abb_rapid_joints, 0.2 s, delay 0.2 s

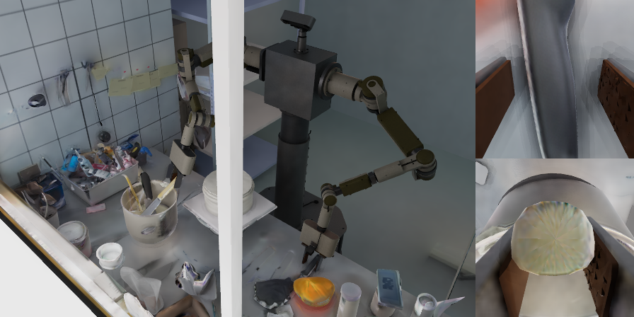R joints -5 90 -56 -112 -83 75, 671 -122 243, 30 -11 -95, 31 95 -1, 29. L joints 34 31 -100 -54 55 -50, 480 451 19, 25 -1 -97, -4 -100 0, 53. Camera 1584 1051 1366, -61 -55 -56, -67 74 0
T_ROB_R: MoveAbsJ [-5.0,89.6,-55.8,-112.0,-82.7,75.3], vmax, fine, tool0;
T_ROB_R: g_MoveTo 28.7;
T_ROB_L: MoveAbsJ [34.5,30.7,-99.7,-53.9,54.6,-50.0], vmax, fine, tool0;
T_ROB_L: g_MoveTo 53.4;

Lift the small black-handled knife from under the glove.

T_ROB_R: MoveAbsJ [-4.9,90.0,-54.3,-110.4,-82.5,74.1], vmax, fine, tool0;
T_ROB_R: g_MoveTo 0.0;
T_ROB_L: MoveAbsJ [33.7,31.8,-98.2,-55.4,55.1,-48.8], vmax, fine, tool0;
T_ROB_L: g_MoveTo 52.1;
